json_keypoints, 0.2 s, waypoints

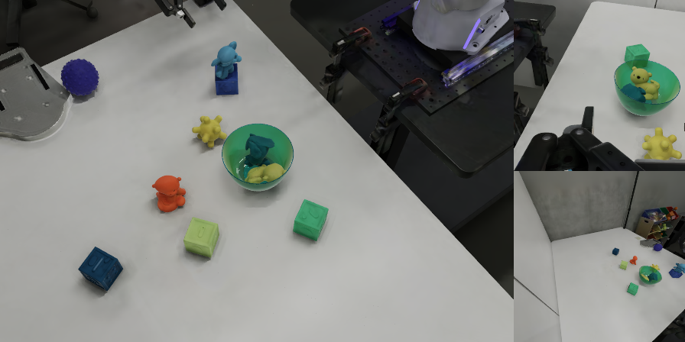R 454 -254 247, -10 90 -43, 99 13 5, 79. Camera 858 491 1042, -29 -42 -86, -82 58 0
{"arm": {"points": [465.6, -361.4, 299.2, 404.9, -260.4, 244.9, 502.5, -247.1, 250.0]}}

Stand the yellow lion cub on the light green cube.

{"arm": {"points": [465.7, -291.1, 348.2, 414.7, -195.8, 280.1, 501.3, -183.9, 288.5]}}
